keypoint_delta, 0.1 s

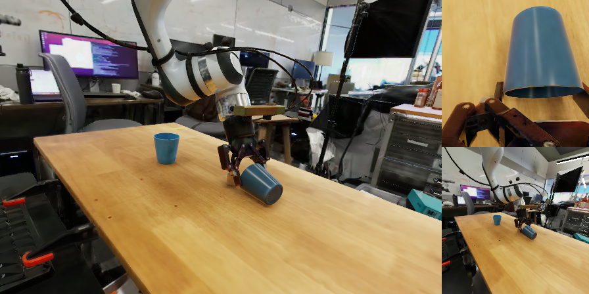R 98 269 569, 29 87 -40, -82 0 -58, 78. Camera 298, 2 31 95, 100 -8 0

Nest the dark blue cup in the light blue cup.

R499497499468500475532500521
